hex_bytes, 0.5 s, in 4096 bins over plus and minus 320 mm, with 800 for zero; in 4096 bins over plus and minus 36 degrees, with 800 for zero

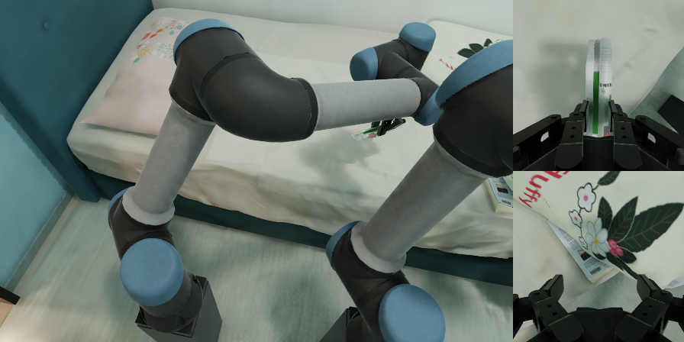R 771 654 525, 15 98 15, 73 -1 -68, 85. L 360 688 684, -1 100 0, 37 0 -93, 22. Camera 864, 0 80 60, 100 0 0

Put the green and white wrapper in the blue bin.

8008008008008008000017637D07A08027EB795FFF
